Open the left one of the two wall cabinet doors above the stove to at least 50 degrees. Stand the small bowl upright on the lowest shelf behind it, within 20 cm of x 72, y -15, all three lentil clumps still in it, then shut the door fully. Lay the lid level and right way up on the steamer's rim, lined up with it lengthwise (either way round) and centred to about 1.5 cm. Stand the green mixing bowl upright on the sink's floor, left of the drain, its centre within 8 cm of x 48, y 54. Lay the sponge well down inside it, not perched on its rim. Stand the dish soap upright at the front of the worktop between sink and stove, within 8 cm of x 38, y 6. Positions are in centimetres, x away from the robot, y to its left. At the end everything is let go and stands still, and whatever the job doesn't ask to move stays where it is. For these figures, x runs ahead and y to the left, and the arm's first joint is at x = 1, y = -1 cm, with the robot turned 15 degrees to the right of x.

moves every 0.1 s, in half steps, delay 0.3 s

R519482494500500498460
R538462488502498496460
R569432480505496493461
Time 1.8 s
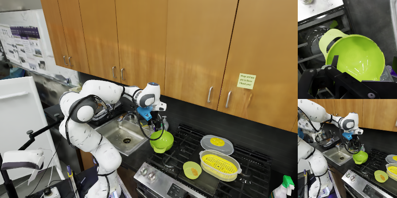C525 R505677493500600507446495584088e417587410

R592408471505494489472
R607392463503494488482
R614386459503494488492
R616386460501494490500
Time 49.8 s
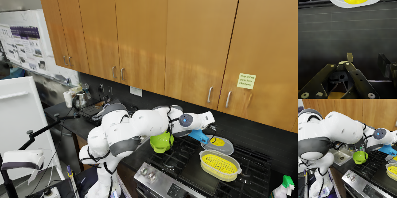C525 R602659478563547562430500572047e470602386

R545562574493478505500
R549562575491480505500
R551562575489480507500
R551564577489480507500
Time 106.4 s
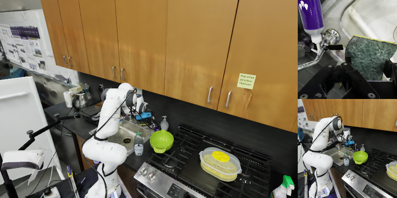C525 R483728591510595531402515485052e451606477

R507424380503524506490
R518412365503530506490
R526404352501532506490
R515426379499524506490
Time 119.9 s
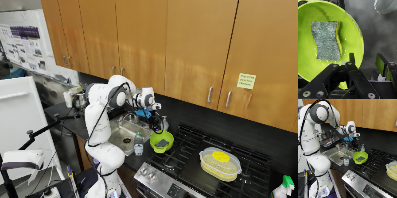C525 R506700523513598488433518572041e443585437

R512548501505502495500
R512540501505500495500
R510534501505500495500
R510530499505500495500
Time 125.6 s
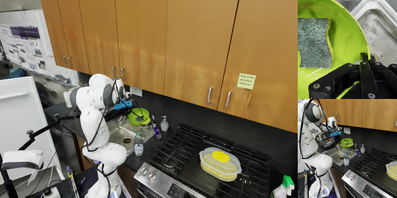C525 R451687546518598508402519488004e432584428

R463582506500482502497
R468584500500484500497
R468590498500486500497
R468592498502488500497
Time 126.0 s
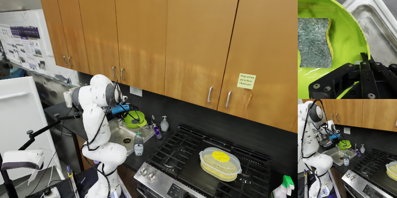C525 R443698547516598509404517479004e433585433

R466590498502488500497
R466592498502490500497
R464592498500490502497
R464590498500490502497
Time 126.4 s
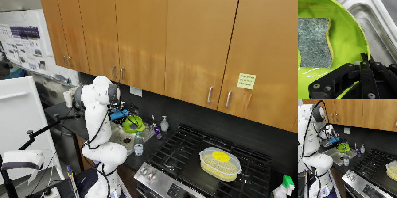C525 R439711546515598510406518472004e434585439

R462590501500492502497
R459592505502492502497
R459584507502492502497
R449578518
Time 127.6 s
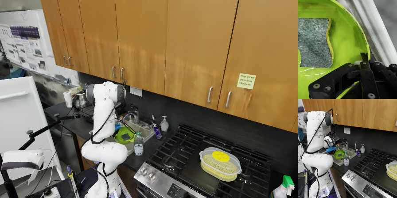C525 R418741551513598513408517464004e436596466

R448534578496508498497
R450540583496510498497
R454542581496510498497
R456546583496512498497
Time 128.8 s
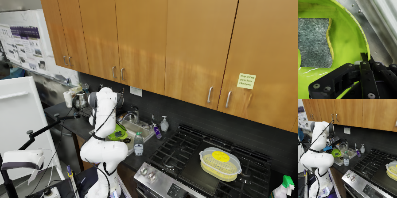C525 R395755582515598511405518474004e427620490

R474550547496510500497
R480548536496508500497
R484544528496508500497
R490532519494506499497
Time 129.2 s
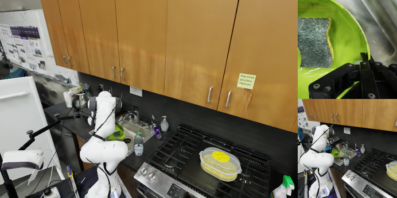C525 R390762591516598511404518478004e424630496

R494528513494506499497
R497524508494506499497
R497524506496504500497
R498524502496504500497
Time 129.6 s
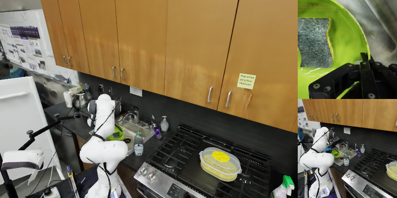C525 R388767594516598511404518479004e422637499

R500524502496504500497
R500524502496504502497
R500520502496504502497
R500516502
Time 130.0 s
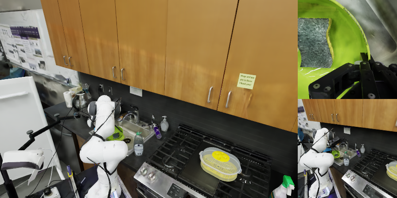C525 R387770594516598511404518479004e421639499

R500512502
R500508502
R500506500
R500506500
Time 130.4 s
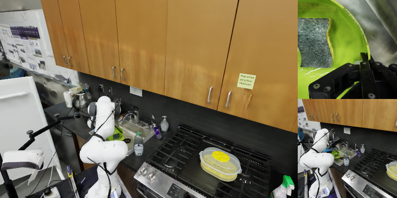C525 R387771595516598510404518479004e421641500

R502506498
R502504498
hold
hold
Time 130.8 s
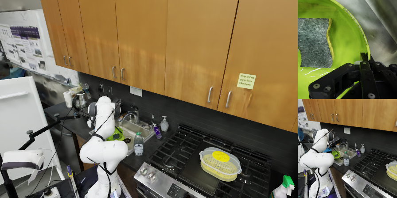C525 R387772595515598510403517481004e421642500

hold
R500498500500498500531
R500498498500500500531
R502498498500500500527
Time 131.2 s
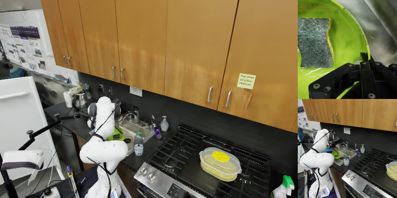C525 R387772595516598509403517481004e421642500

R500500496500500500517
R500500496500500500507
hold
hold
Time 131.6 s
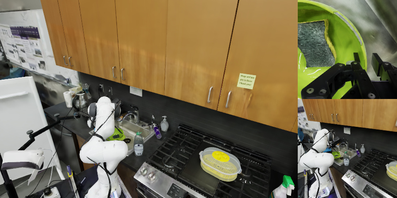C525 R387772595516598509403517481035e421642500

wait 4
R499478494
R495454491
R500432482500502500540
R506414468498504500540
R520414450498508500540
R532422435498510500540
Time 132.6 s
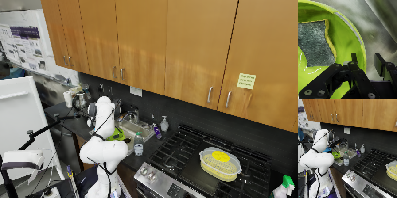C525 R387769595516598509403517481038e421639499

R546434423498514500530
R554442418498516500520
R556446418500516502511
R554448420502516502500
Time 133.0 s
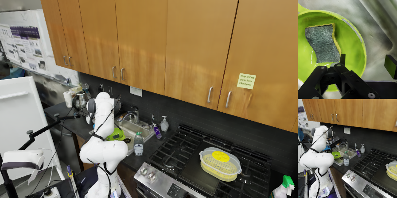C525 R390759590517598508403518483078e422629495

R552448422503516504500
R550446421503516504500
R547438425505512505500
R543428429505506505500
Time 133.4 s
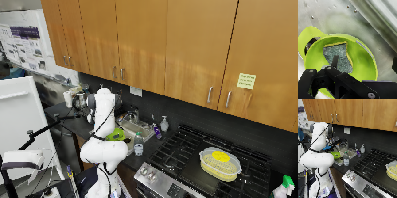C525 R398752579519598505402519490088e426618489

R536410438506494503500
R529396443505484505500
R520392454503476504500
R515394462503472504500
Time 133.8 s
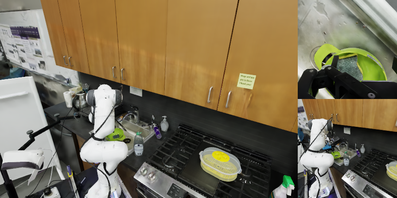C525 R406744570519598504402519494088e429608480

R509424473504478502500
R504454480502486502500
R501480488502492502500
R499492494
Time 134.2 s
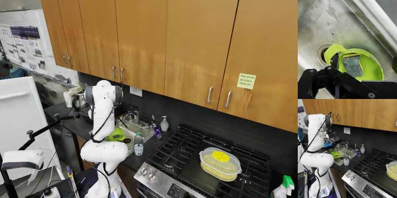C525 R408730565517598508403518484088e431599470

R496496500
R496494503
R495492505
R497494506
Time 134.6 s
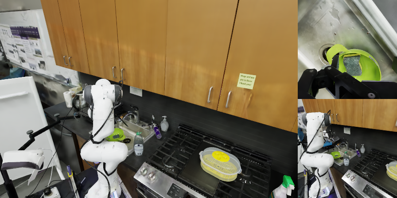C525 R409728563517598507403518481088e432596467

R497496506
R498498504
hold
hold
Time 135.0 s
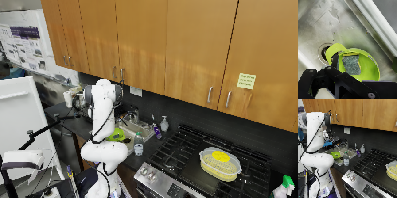C525 R409728563516598508403517480088e432596466

hold
hold
hold
hold
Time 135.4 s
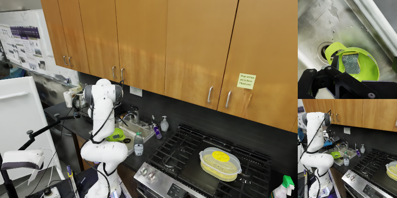C525 R408728563515598509403517480088e432596466

hold
hold
hold
hold
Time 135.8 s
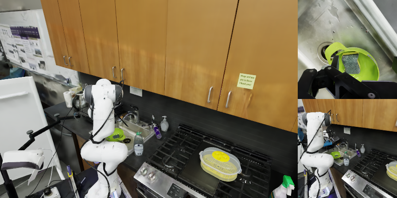C525 R408728563515598509403517480088e432596466

hold
hold
hold
hold
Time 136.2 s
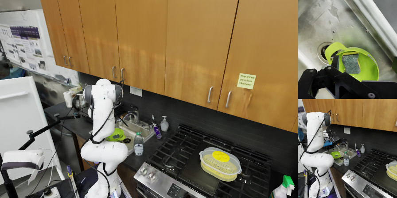C525 R408728563515598509403517480088e432596466

done
